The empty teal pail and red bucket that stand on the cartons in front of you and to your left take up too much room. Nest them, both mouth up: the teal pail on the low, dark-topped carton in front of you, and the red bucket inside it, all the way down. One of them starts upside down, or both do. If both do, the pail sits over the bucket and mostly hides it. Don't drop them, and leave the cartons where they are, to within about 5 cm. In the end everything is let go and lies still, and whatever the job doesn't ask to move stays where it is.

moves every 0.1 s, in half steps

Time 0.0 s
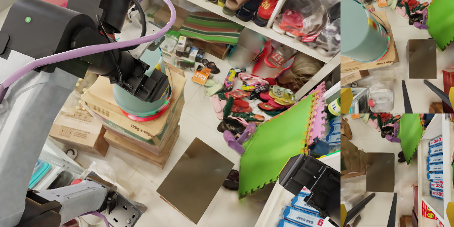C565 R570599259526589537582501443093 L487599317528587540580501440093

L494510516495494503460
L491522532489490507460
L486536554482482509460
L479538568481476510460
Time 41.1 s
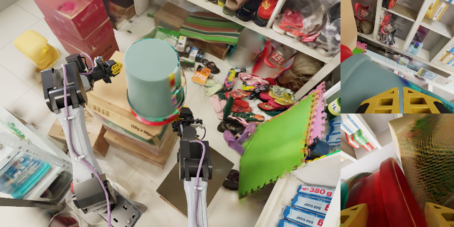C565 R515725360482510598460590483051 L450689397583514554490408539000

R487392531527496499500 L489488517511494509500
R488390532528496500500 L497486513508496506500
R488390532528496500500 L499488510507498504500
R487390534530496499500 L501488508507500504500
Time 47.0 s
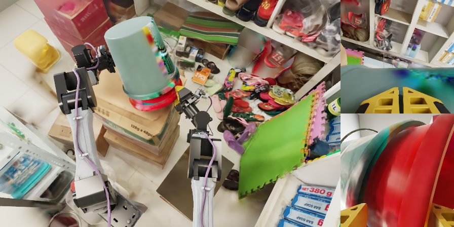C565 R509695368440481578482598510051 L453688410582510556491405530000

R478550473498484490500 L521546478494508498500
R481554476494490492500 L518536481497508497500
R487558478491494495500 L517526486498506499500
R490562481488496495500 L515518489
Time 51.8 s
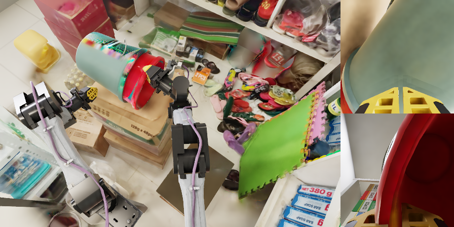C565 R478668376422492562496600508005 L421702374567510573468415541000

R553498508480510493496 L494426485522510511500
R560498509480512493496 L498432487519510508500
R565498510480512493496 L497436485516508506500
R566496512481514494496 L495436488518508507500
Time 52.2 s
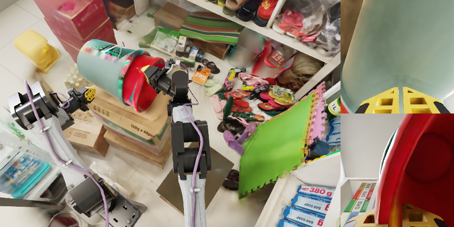C565 R477668375421500561503600503005 L421699371567510573469414540000

R569496514483516499496 L494436495516508509500
R575490511481518494496 L495434496516508509500
R580484510479518490496 L497434495516508509500
R582482512478520486496 L500442494513508506500
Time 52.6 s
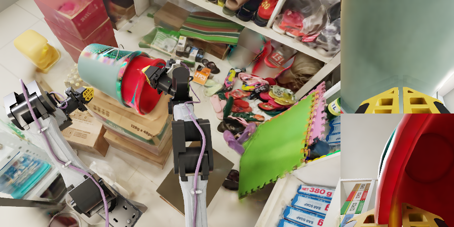C565 R479668374421509560509600497005 L420696369567509574469413538000

R576482512479518485496 L498448496513508506500
R563482512485516487496 L498452499513508506500
R556484511491514492496 L500452500513510506500
R552484510493516496496 L499452502515510507500
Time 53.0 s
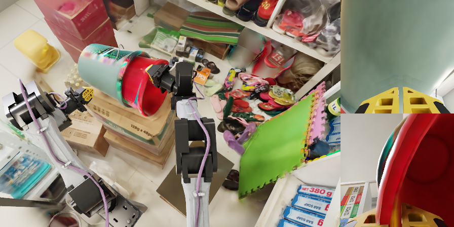C565 R481668374422517560515599492005 L420695368566509574469413538000

R551484511493516499496 L500452503513510506500
R551484511493516499496 L499454502512508505500
R551484511493516499496 L499456502512508505500
R548484512496514499496 L499460502510508503500
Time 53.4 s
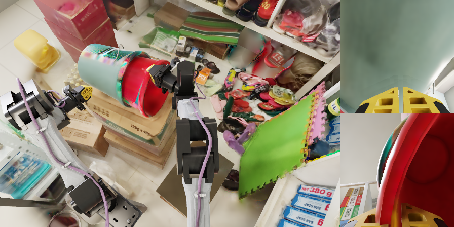C565 R483668373423519561515598489005 L420691369568508573472411536000

R538488514498512499496 L500476500507506504500
R528490513501512498496 L503492500
R520488514505510497496 L504502498
R517490514507510498496 L501506498
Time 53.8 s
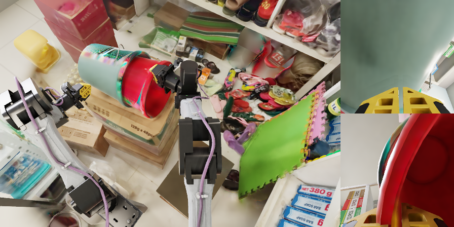C565 R486667373423520561514598485005 L420689369569506572474409533000

R514490514507508498496 L500506500
R514490514507508498496 L500504500
R514490514508508496496
R512490513508508496496
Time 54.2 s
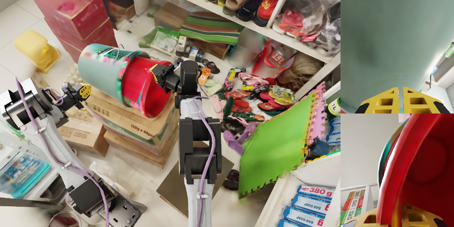C565 R486667373423520561514598485005 L420689369570506572473410534000

R512490513508508496496
R512490513508508496496
R512490513508508496496
R511490512508506496496
R511490512508506496496
R511490512507506498496
R511490512507506498496
R511490512507506498496
R509490511507506498496
R509490511507506498496
R498496496499496502496 L494484482496490505540
R487500478490488505496 L489464464492482509540
R492498472490486505496 L490452463489474522531
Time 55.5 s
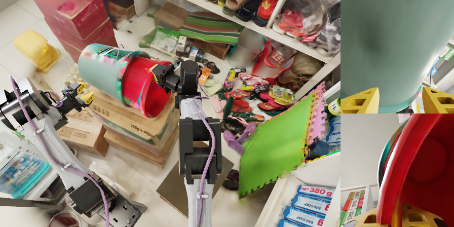C565 R486667373424520561513598485005 L420687364567509574472411536041

R499496465488486505496 L485448477490470536508
R506492458489486504496 L498466490491474548500
R512490455490486505496 L508488491486478551500
R512486455492484506496 L516504493484482552500
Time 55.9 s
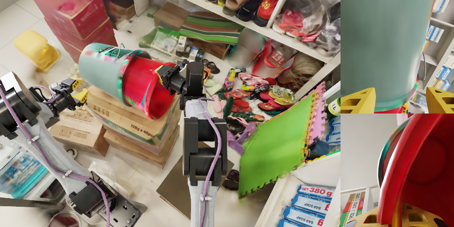C565 R492667372425521563513598483005 L419677361553524581488407536046

R510486454493484505496 L525506498485488555500
R507482451495482506496 L530504502488496558500
R506480450496482505496 L529502503489498559500
R500478448495480506496 L526502501489502559500
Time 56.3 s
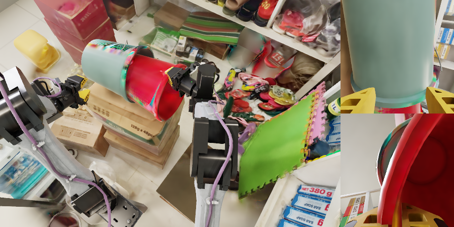C565 R502666369429523567514597482005 L424675361543540581512409539046

R491478445496476507496 L524502499489504559500
R484478445496474507496 L524502499491506560500
R477476444498472509496 L525502498492508559500
R465474442497468510496 L525502498492510559500
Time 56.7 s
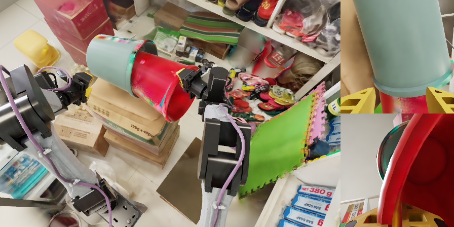C565 R512665368434524571516597482005 L428673362534553578539417540046

R455474441497464513496 L523500498492510559500
R448474443496464515496 L523498498492512559500
R444474445496462515496 L521496497492512559500
R442472448496462515496 L519496496492514559500
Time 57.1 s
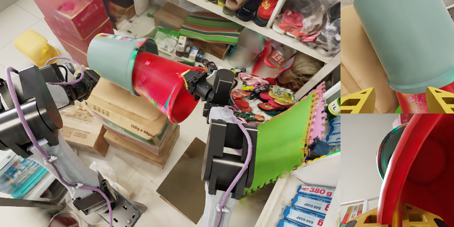C565 R516665366436524573517597482005 L433671362525562574563431537046

R436472451498462514496 L519498496492514559500
R434472454498462514496 L518498494492514559500
R430472456498464514496 L518496494492514559500
R430472459498464514496 L516494493495516559500
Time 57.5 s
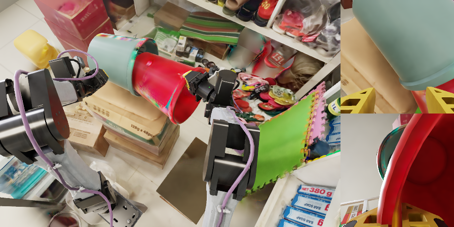C565 R517665365436524573517597482005 L437669362516568571580449531046

R430474459498464514496 L515492494495516559500
R430472462498464514496 L515492494495516559500
R430474462498464514496 L514490496495516559500
R430474462498464514496 L512488495495516559500
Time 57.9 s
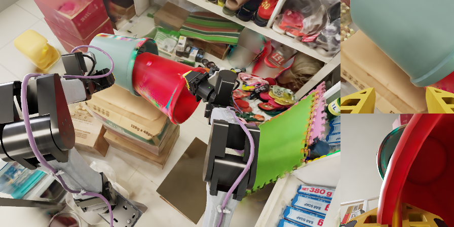C565 R517665365436524573517597482005 L441667362504573569595475520046

R432472463498464514496 L511486493494516560500
R432472463498464514496 L511486493494516560500
R433474462498466514496 L512486495492516559500
R434474463498466514496 L511484496495516559500
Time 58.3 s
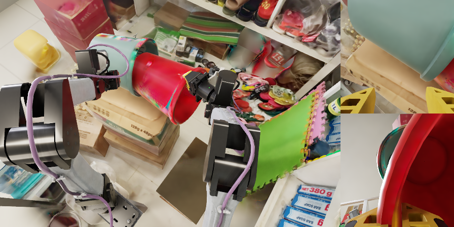C565 R517665365436525573517597482005 L445666362495574567599497510046

R438476465498466514496 L510480498495516559500
R446478470498468514496 L510474501496516560500
R449482470498470514496 L510470501498516558500
R452484470498470514496 L509468502498514558500
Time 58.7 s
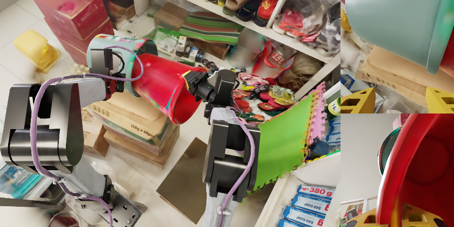C565 R517664364435525572517597482005 L450664361484574565596526495046

R454484471500470513496 L507466504499514560500
R454484471500470513496 L509464505499514560500
R458484472500472513496 L509460508499514560500
R464484475501476511496 L509458508499512560500
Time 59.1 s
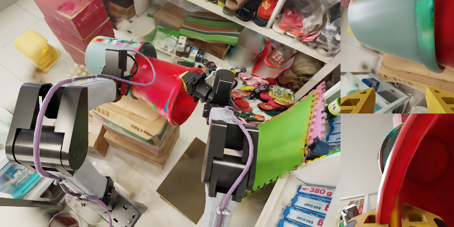C565 R514664363432524569516597482005 L453663360473571565585549481046

R476484479502480510496 L511454509499512560500
R481484482502482507496 L512452513499510560500
R485484484502484507496 L512450513502510559500
R488486487503486505496 L514454512499508560500
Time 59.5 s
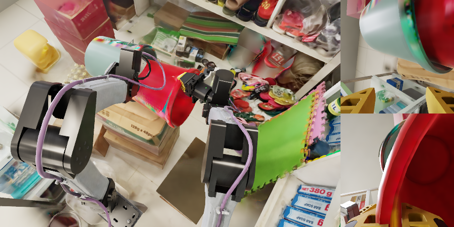C565 R512663361428523566515597481005 L457659360462565566567569471047

R489486491505490504496 L511462509498508558500
R494488495505492504496 L505468510501502545500
R498490499 L502476510499500541500
R502490501 L504480508499498538500
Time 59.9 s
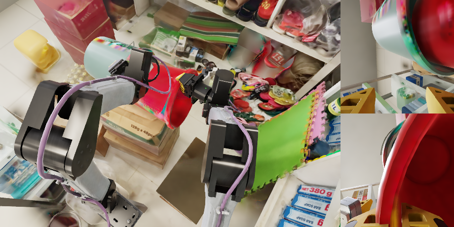C565 R510663360425522563513597482005 L459655360454558567549580465047

R503492503 L508482509499500538500
R503492505 L508486506501498530500
R505494507 L506486505501498530500
R505494507 L508484506500498531500
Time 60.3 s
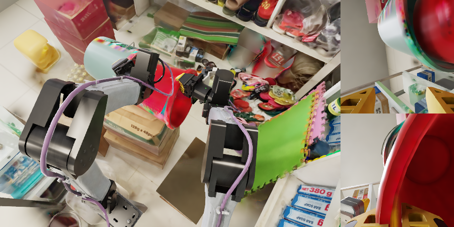C565 R510662360425521562513598482005 L461653359449553568538584462047

R505494507 L509486508501498530500
R506494505 L507488511502496523500
R505494507 L502490510504494517500
R506496505 L499492510507492511500
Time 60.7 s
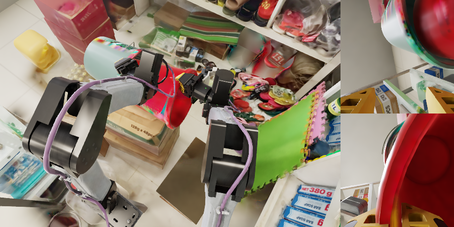C565 R510662360424521562513598483005 L461652359447551568530586459047

R506496505 L501494508506494508500
R506498505 L502494510506494508500
R506498505 L504496508506494508500
R506498505 L504494508506494505500
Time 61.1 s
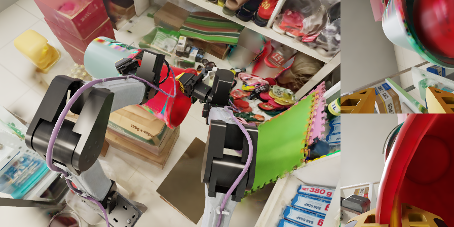C565 R510662360424520562513598483005 L462653360444549567528587459047

R505500507 L502492507506496502500
R503500505 L499490507506496500500
R503500505 L499494504504498498500
R503500505
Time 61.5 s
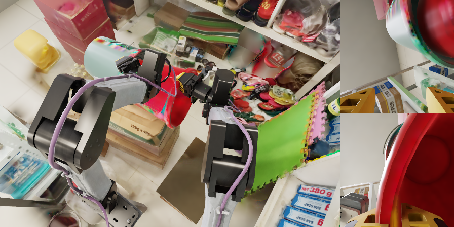C565 R510662360424520562513598484005 L462651360443547567527588462047

R503500505
R503502503
R503504503
R503504503
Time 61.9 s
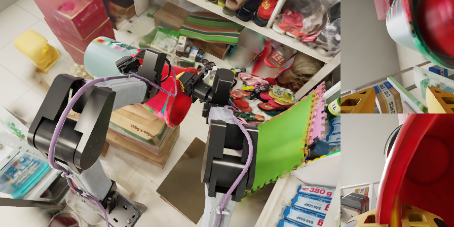C565 R510661360424520562513598484005 L462651360443547567528588462047

R502504501
hold
hold
hold
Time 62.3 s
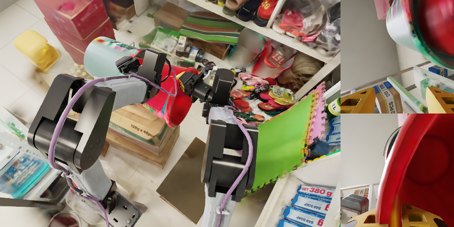C565 R510661361425520563513598484005 L462651360443547567528588462047

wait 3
R508500499
R516498500
R518494500
R521492500
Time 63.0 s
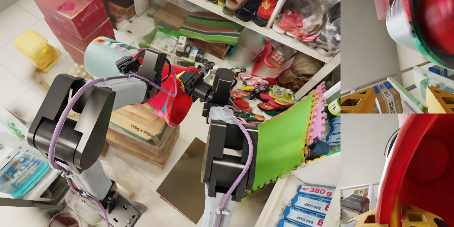C565 R511661361425520563514598485005 L462651360443547567528588462047

R525494498
R525496495
R524498494493498502496
R518498491493496502496
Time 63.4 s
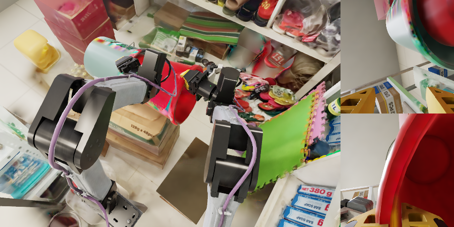C565 R515660362427520565514598486005 L462651361443547568528588462047

R512498492493494502496
R505498491495494503496
R502498491495494503496
R501498490495494503496
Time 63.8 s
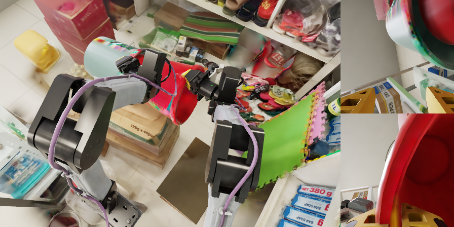C565 R516660362427521565515598485005 L462651361443547568528588462047

R501498490495494503496
R501498490495494503496
R502498491496494505496
R501496493497496503496
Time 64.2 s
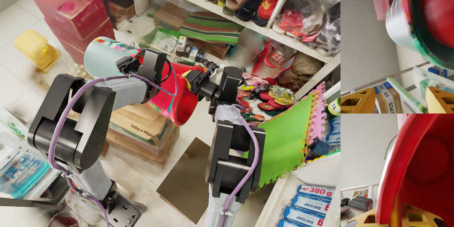C565 R516660361426521563514598484005 L462651361443547568528588462047

R500496497
hold
hold
hold
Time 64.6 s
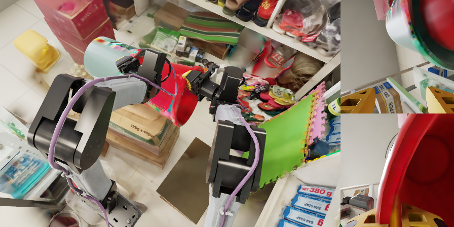C565 R516660361425521563514598484005 L462651361443547568528588462047

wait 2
R517494486
R537490471
R559486455
R573482444
R565480445
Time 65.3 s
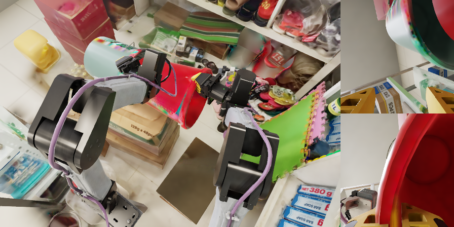C565 R526657357426520564513598485005 L462651361443547568528588462047

R558482441
R547486435
R545490425493492502496
R527498437492492504496
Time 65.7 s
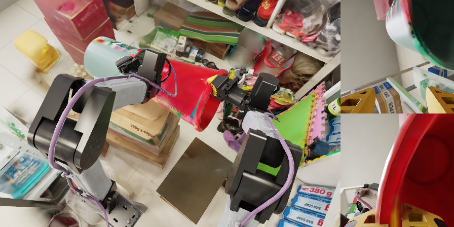C565 R538652350428520567516598487005 L462651361443547568528588462047

R527500431490496499496 L506504505502498501500
R525502424490498494496 L512506510
R532502412487500491496 L515506516
R521506429487500494496 L517494517507498501500
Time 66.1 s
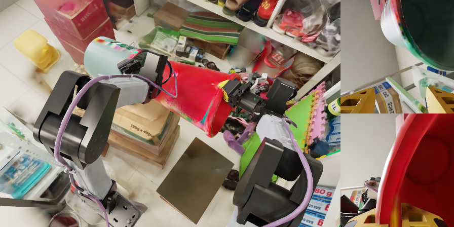C565 R545649344431524568521597487005 L462655360443548566527587460047

R516510422479504488496 L527488530515494504500
R511518413470508480496 L533492541519490508500
R503526400460508474496 L537500555527484515500
R503530395454506471496 L533502557533480520500
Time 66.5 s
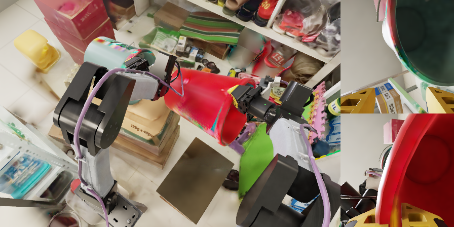C565 R552644335441539571536591480005 L468659366440543567524590464047

R500534395452502470496 L518500562537478521500
R497542392449498470496 L505494565540476521500
R492542391448494469496 L490488568535480517500
R491538393448490469496 L479484568530484515500
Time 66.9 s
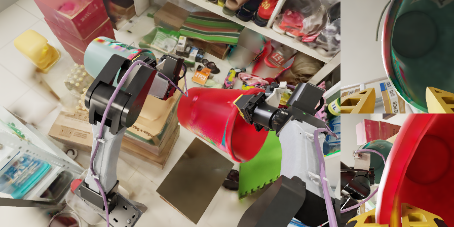C565 R554645324453561563553577465005 L471665375433529568518596477047

R491528396449486467496 L466484565521488510500
R494518398452482464496 L453486565516488506500
R496512402454478464496 L450488560512490505500
R495512401456474463496 L456492555507494504500
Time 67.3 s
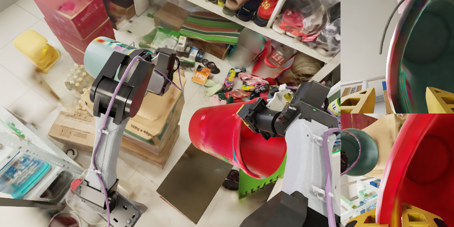C565 R556644314463578551568560458005 L464666384428523566516597483047

R493514403457472461496 L464496548506498502500
R493516400456468460496 L470498545
R495516401456466460496 L474498540
R494514405458462459496 L477496536
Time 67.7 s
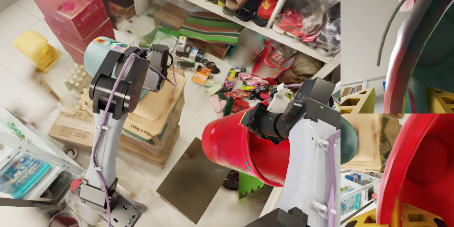C565 R558641307474588541583542463005 L459667389427522565516598484047

R498512409460460458496 L487494528
R501510412461458456496 L495492522
R507510414462458455496 L499492517
R510510417462458455496 L499492517
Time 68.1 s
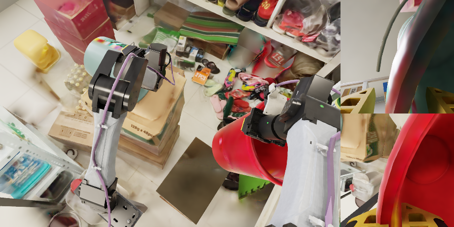C565 R558638301483593533594525476005 L458667390428522566515598484047

R511514425464466462496 L499492517
R511518428464470465496 L498494514
R511520431465472467496 L497496510
R513520429463474466496 L495498506
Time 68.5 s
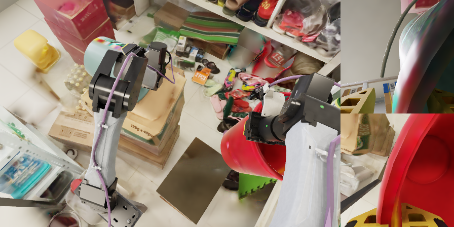C565 R559636299490595531598514488005 L458667391428521566516598485047

R512524434465480470496 L497500503
R513524432463480469496
R515524429462478468496
R515528429463480469496
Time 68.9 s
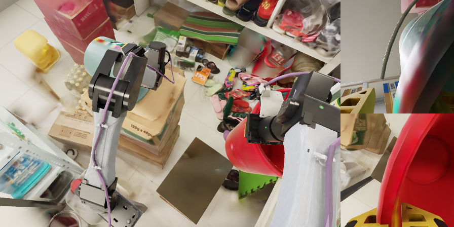C565 R559634297495595530600507495005 L458667392428521566516598485047

R514530434462484473496
R515534436464490477496
R514538441464492480496
R512538442464494480496
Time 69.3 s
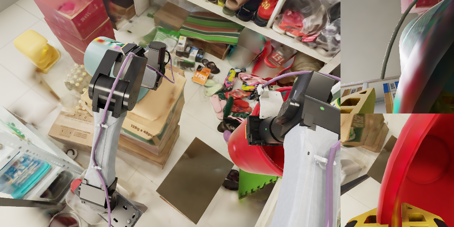C565 R559634296496596529600504499005 L458667392428521566516598485047

R514538444464494480496
R515534445467498483496
R519526453472500484496
R523518464479504485496
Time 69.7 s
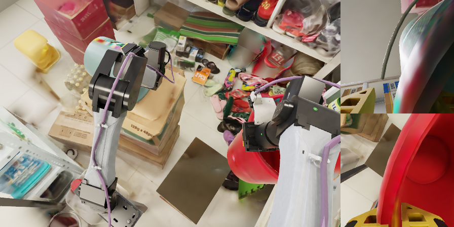C565 R557637292497598520600503502005 L458667392428521566516598485047

R525510477485504484496
R524506487490504487496
R519504493493502489496
R514504496496502492496
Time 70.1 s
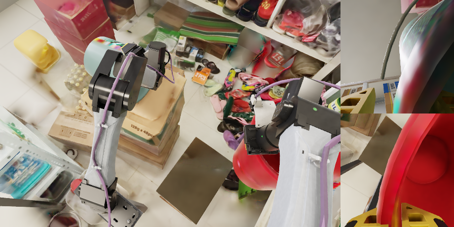C565 R560637290502599516600498502005 L458667392428521566516598485047

R510504498497502495496
R506504500
R503504500
hold
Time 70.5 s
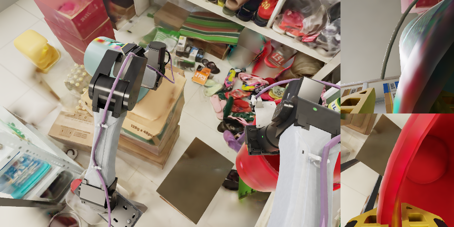C565 R560637289504599515600496502005 L458667392428521566516598485047

hold
hold
L497504497500500500460
L495508493500500500460
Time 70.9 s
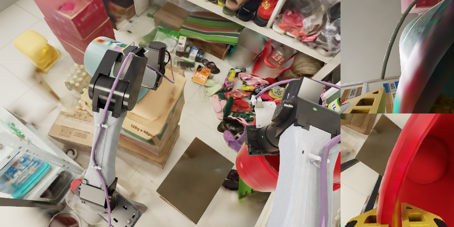C565 R560638289504599514600496502005 L458667392428521566516598485026

L495508493500500500475
L495502493
L494500492
L494500492
L496472492
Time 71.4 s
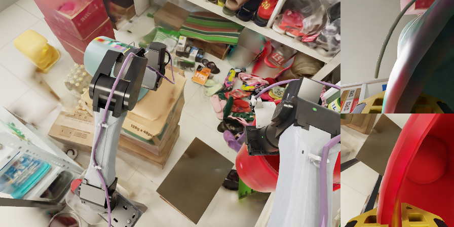C565 R560638289504599514600496502005 L458667392429522567516598486004

L501442490496498499497
L509404484492498494497
L518366476488498490497
L539350454484496479497
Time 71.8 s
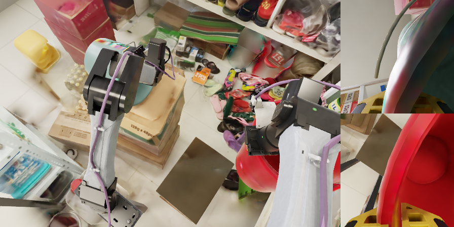C565 R560638289504599514600496502005 L459664390431531565520595477004

L534364460493492484497
L550356450495490478497
L534368466506488484497
L537358453504486477497
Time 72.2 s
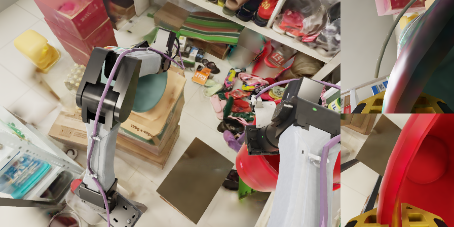C565 R560638289504599515600496502005 L466658384435547560531588464004

L545350438500484472497
L533358449504484480497
L538360440502484479497
L533360433499482476497
